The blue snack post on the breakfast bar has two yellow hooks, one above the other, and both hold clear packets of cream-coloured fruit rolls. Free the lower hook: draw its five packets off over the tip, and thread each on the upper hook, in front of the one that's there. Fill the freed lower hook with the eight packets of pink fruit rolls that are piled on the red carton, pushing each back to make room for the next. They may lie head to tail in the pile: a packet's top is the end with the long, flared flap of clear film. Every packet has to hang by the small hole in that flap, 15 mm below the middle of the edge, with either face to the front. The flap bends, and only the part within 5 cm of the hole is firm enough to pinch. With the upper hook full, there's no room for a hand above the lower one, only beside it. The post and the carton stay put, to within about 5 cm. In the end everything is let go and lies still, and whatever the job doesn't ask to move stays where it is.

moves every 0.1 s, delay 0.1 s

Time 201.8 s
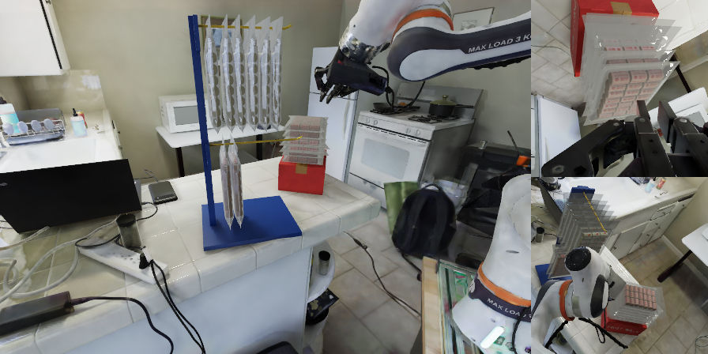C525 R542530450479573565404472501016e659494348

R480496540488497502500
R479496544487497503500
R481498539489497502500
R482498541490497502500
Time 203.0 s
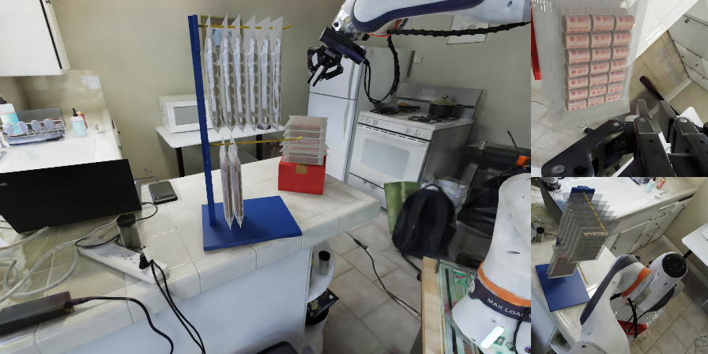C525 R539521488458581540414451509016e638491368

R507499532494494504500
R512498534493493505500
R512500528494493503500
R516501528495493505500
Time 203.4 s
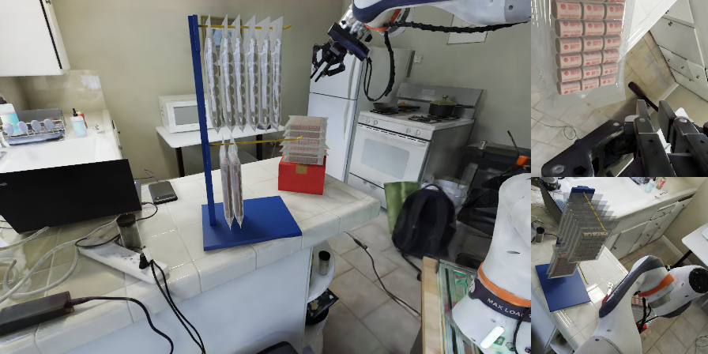C525 R544519498449579535419443509016e634492372

R518503527496492507500
R522504529495492509500
R517506522496493506500
R519510520496493508500
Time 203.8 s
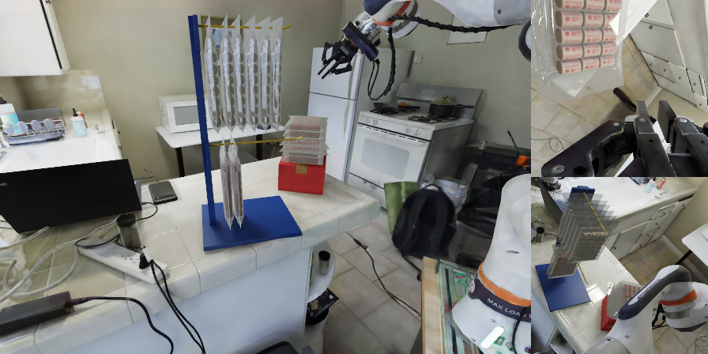C525 R551517506439573531425434509016e632492375

R518514518496492512500
R516516515497492511500
R519526513497492514500
R519534509498492517500
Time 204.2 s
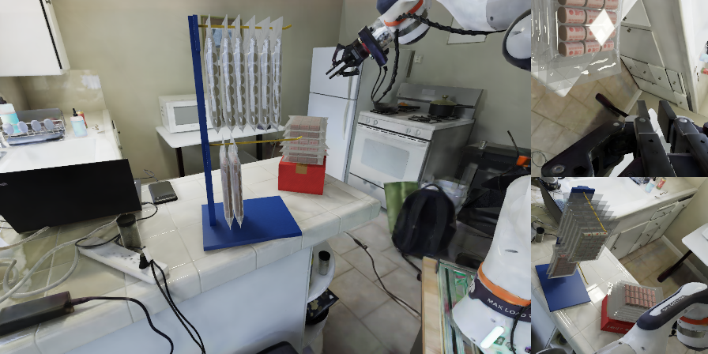C525 R561518514426562527437422508016e631493379

R511532503498493513500
R510539499499494514500
R506542494499494517500
R502539491499493515500
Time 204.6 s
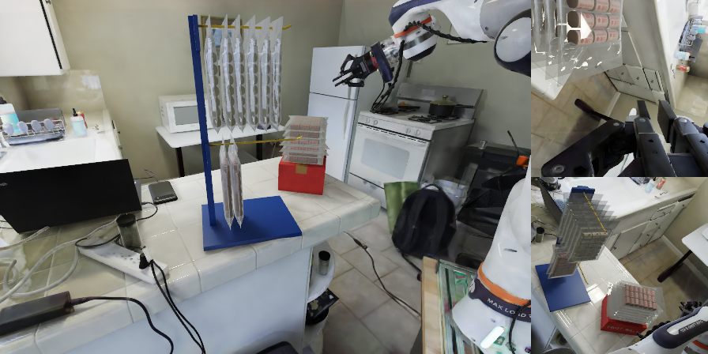C525 R567526517416548526453412507016e632494381

R503545489500494516500
R502546488501495517500
R500543488502495517500
R499546487502496518500
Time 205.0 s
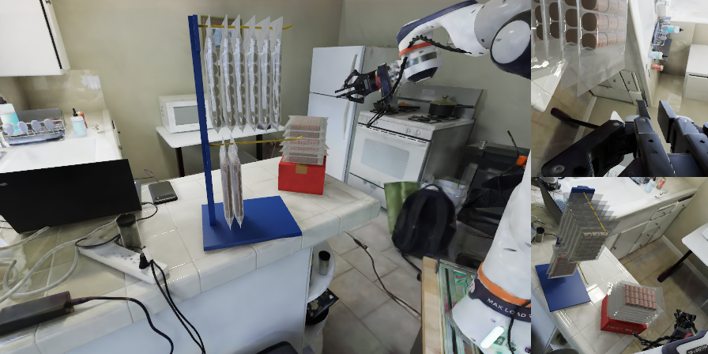C525 R570538517409532526469405507016e631495383

R498548487503496519500
R496543488503496517500
R490540490504496516500
R484534492504496514500
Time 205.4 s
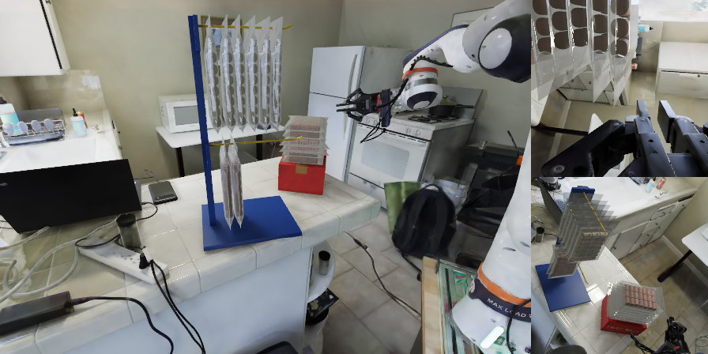C525 R571551516405514527487401505016e629496387

R480529494504496512500
R480525494504496510500
R484516494503496507500
R484509494503496505500
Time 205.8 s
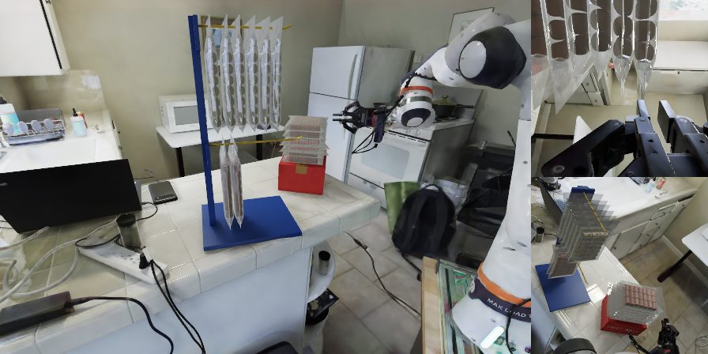C525 R568559516404503527498400502016e625499392

R484502494502496503500
R483499494502496502500
R482499494502496501500
R481499496502496501500
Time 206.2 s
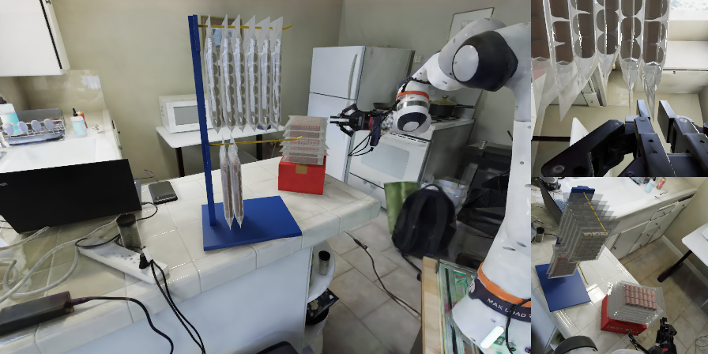C525 R566560516404501527499400502016e624500394

R481500497502496501500
R481501498502496500500
R483502498502496500500
R486503498502497499500
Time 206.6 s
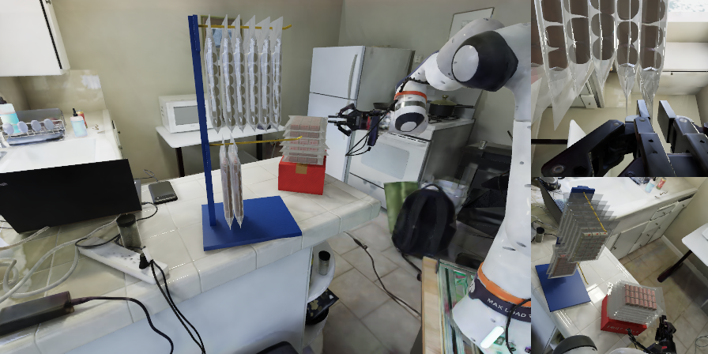C525 R563559516404500526501400502016e623500394

R488503498502497499500
R489503498502497499500
R489503498502497499500
R489503498502497499500
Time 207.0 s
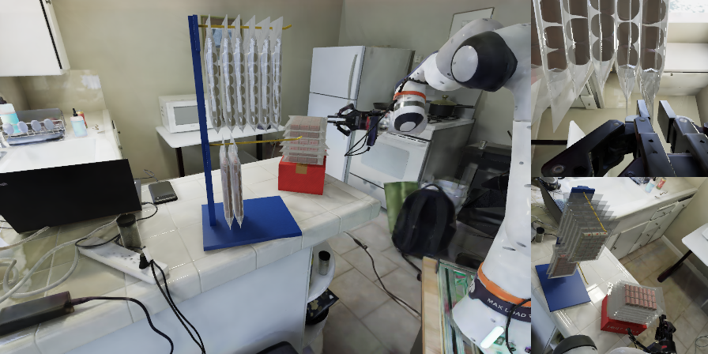C525 R563559516403500526501400502016e623500394

R490502498502497499500
R492502498
R495501498
R498500498
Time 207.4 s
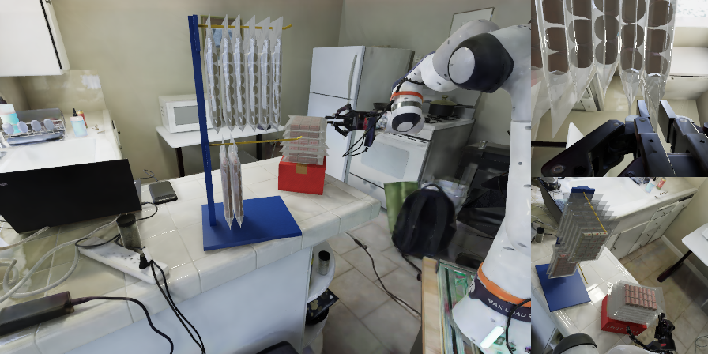C525 R560560516403501525499400500016e622501395

hold
R502498499
R502498499
R502499500
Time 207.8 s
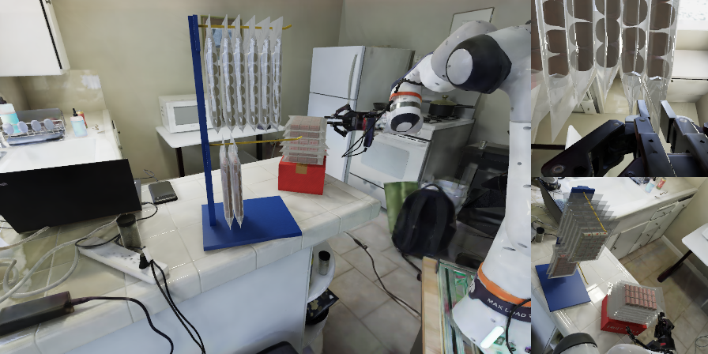C525 R560560516403500524500400500016e621501395

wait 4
R500499501
R500498502
R500496505
R500495507
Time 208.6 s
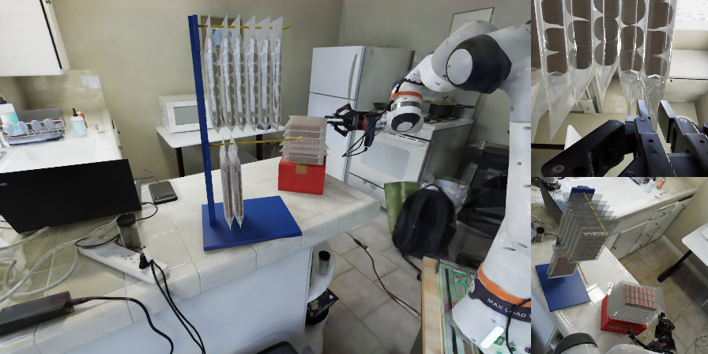C525 R560559516403500524500400499016e621501395

R497496508
R495498508
R491500508
R488501508
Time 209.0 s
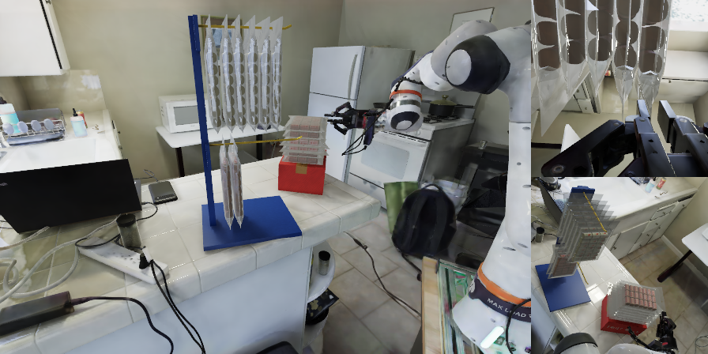C525 R560558517403500523499400498016e621501395

R486500508497501501500
R485500507497501501500
R486501507497501501500
R488501508497501500500
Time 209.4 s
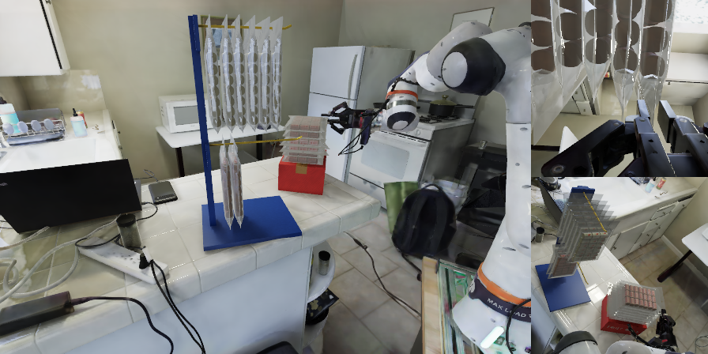C525 R556558517403500522500400497016e619502396

R491501508497502500500
R492501509497502500500
R491501509496502500500
R493501509496503500500
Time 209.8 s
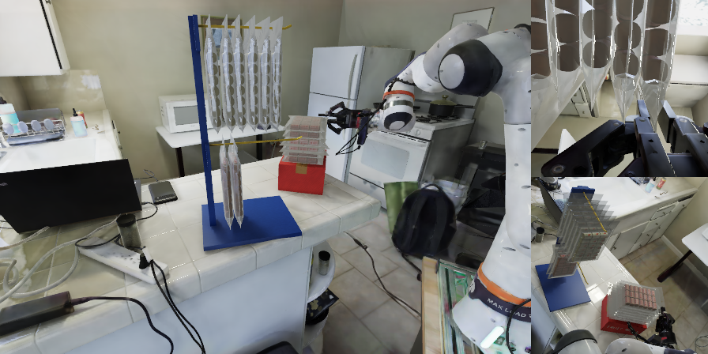C525 R554558518402499522500400497016e618503397

R494501508497503500500
R496501508497503500500
R498501507497503500500
R498501507497503499500
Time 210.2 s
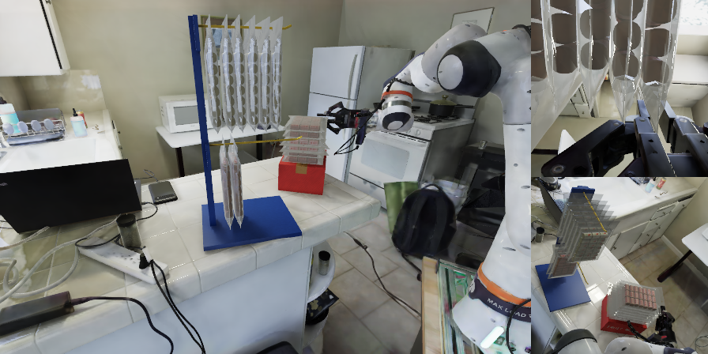C525 R553558518402499522501400498016e618503397

R498502507497503499500
R498501505497502500500
R499500503
R501499502
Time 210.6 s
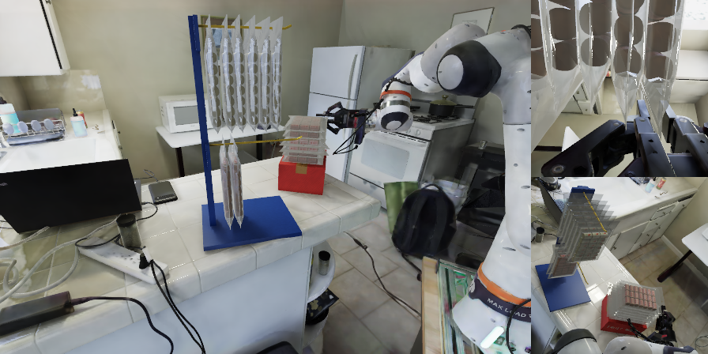C525 R552558519403500524500400500016e618503397

R502499502
R502499501
R502500500
hold
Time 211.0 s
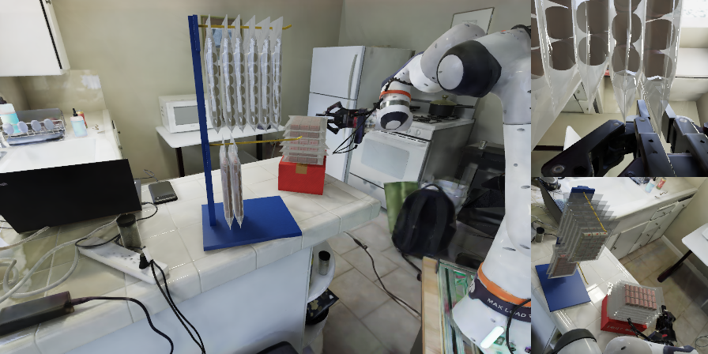C525 R552558520403500524500400501016e618503397

hold
hold
hold
hold
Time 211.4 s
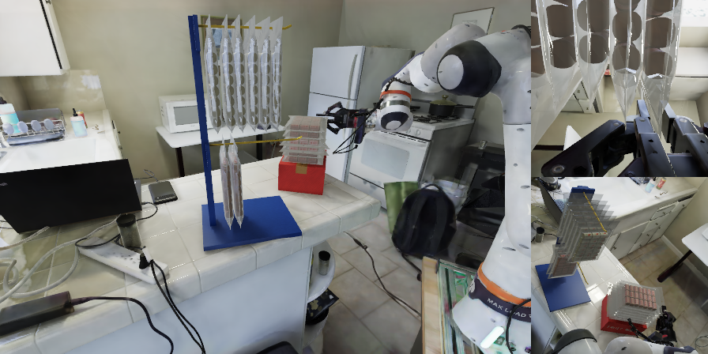C525 R552558520403500524500400501016e618503397

R500500499501499500483
R500500499501499500484
R500500499501499500487
R500500499501499500495
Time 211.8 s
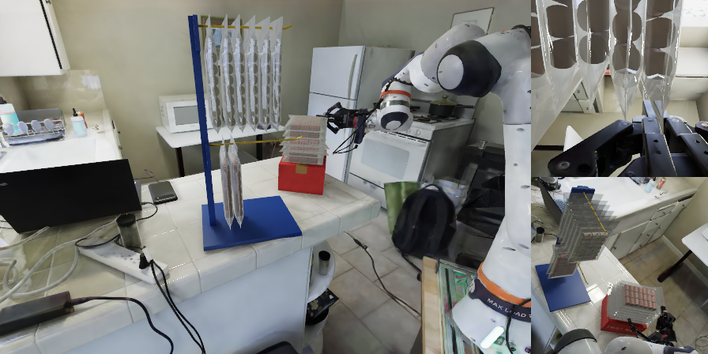C525 R552558520403500524500400501005e618503397

R500500499501499500495
R500500499501499500495
hold
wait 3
R500483499506500498495
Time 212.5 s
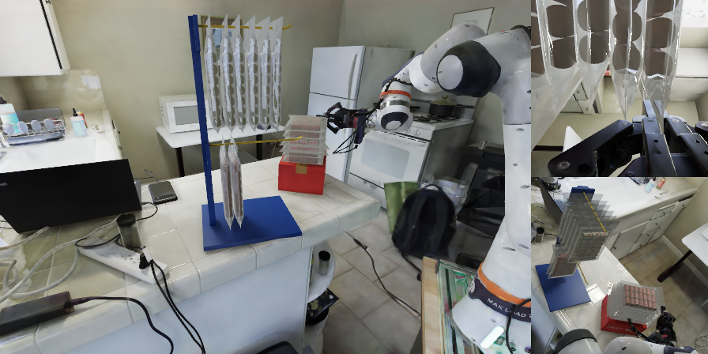C525 R552558520403500524501400501005e618503397

R500467498510500496495
R500443496515500494495
R501425494518502492495
R501414491519503489495
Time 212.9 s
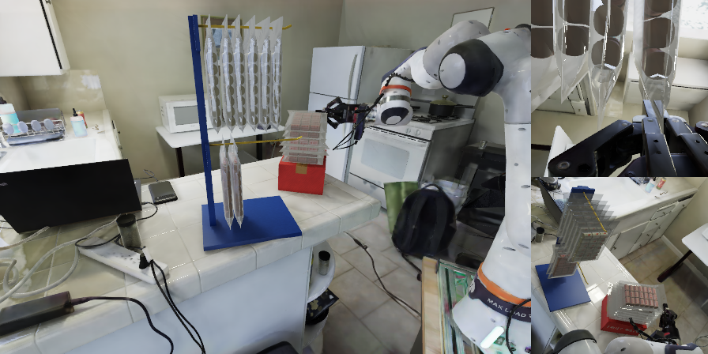C525 R551551520402501521497401490005e619502396

R501410488519505487495
R499410486518506485495
R497413487517507484495
R492416488514509482495
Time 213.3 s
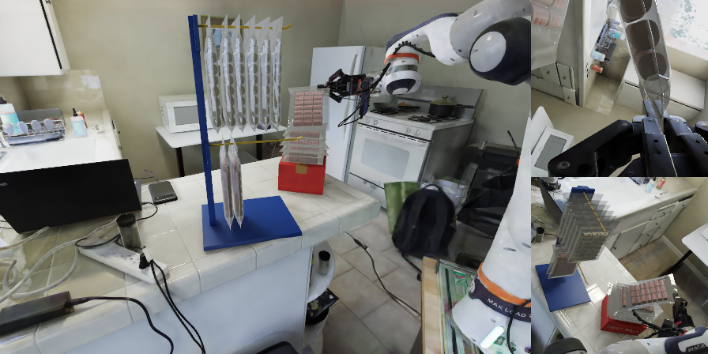C525 R550526518403511523482407469005e626496386

R487419490511510480495
R476425492509512479495
R467429495507514480495
R455435499505517481495
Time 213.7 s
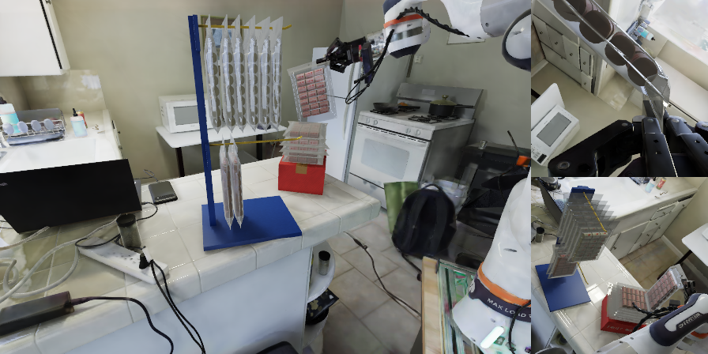C525 R545502514412532534455421458005e630493378

R446440501504519482495
R446450500504519484495
R448458502504519487495
R456466504504517490495
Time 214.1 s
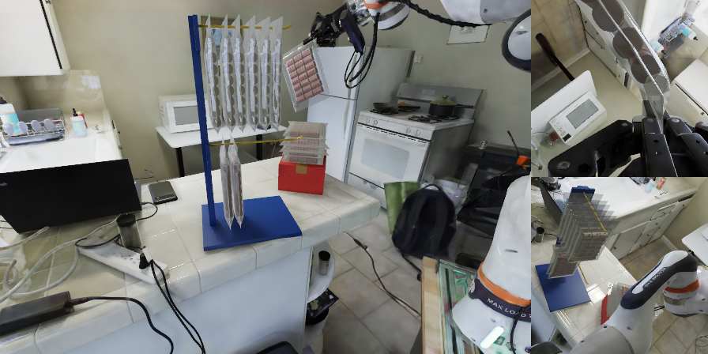C525 R532490511425548545435433463005e626494378

R465470494505518489495
R471472483506518488495
R479474481505514492495
R491479471505511493495
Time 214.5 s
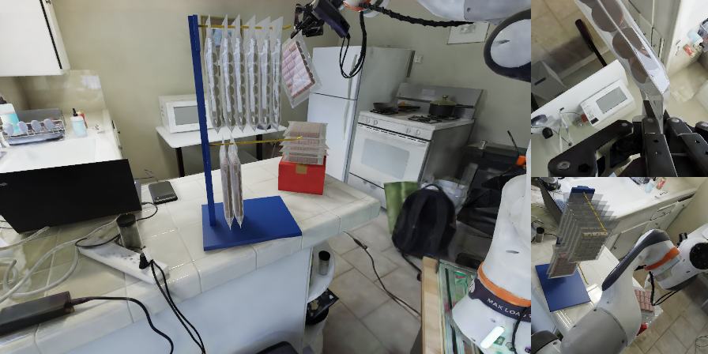C525 R522485509442557558420447472005e619495379

R505486465505510493495
R513491457505510492495
R512493460503506496495
R516499454502503497495
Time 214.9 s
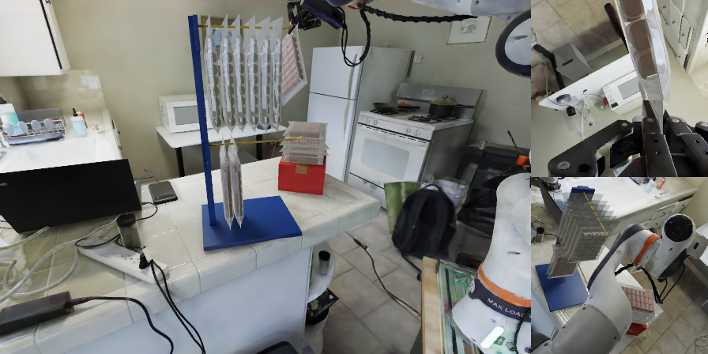C525 R521482501458559569411461479005e621494375

R520504452503502497495
R523508446503502496495
R518508450502500498495
R518510447502500498495
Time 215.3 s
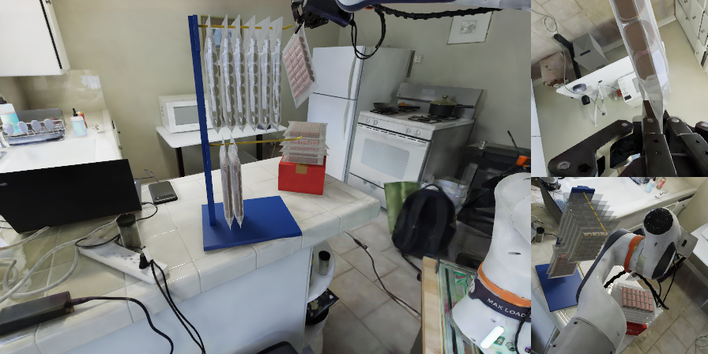C525 R526483493465558573407468482005e629492370

R519513447503500497495
R521516445504500496495
R517514452503499498495
R518515452503499498495
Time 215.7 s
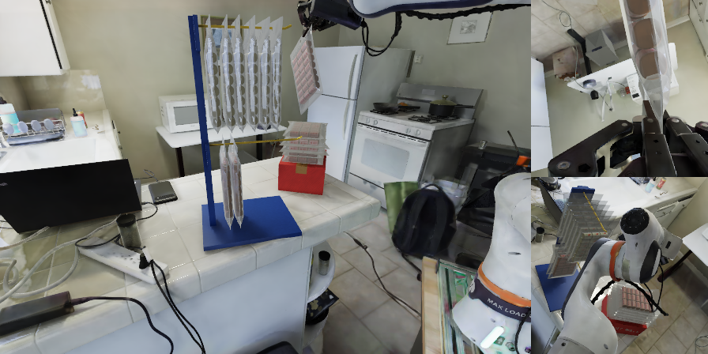C525 R531487479472558577404476483005e640491364

R520517453504500498495
R521519450505500497495
R518517457505500498495
R517519457505499498495
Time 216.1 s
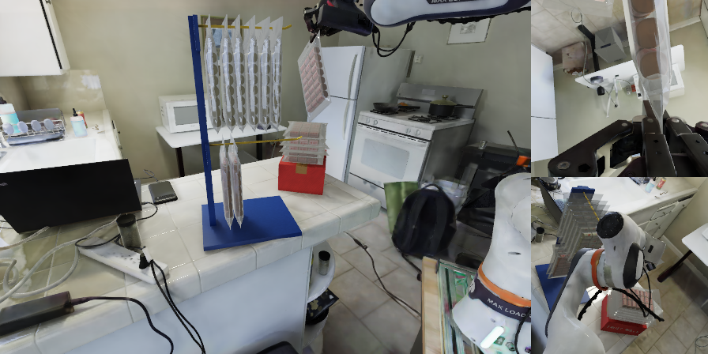C525 R535491468477556579403482484005e648491359

R517522457506499497495
R518525455507499497495
R515522461506499498495
R514524461507499499495
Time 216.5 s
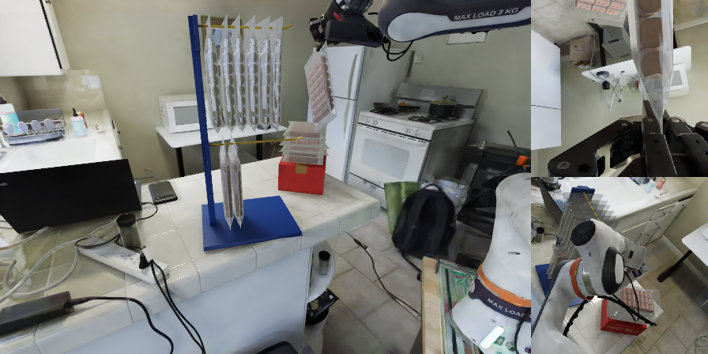C525 R538497460480554582402488484005e654492354

R514527462508499499495
R513531459509499498495
R511526465508499499495
R510528466509498500495
